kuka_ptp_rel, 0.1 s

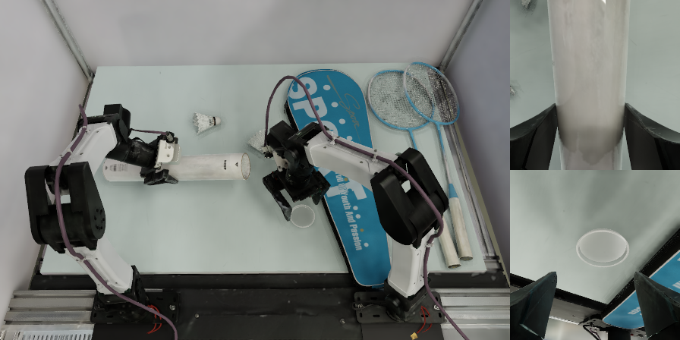R joints 40 108 78 -58 -3 8, 235 -89 55, 0 7 -100, 52 -85 -6, 82. L joints 5 99 68 -57 50 104, 327 226 99, 10 -77 -63, -97 7 -23, 63. Camera -183 3 947, 51 2 -86, 0 -100 -2

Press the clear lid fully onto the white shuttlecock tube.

R: PTP_REL {A1 -0.04, A2 -0.09, A3 -0.06, A4 0.05, A5 0.05, A6 -0.07}
R: GRIP(81.9)
L: GRIP(47.8)
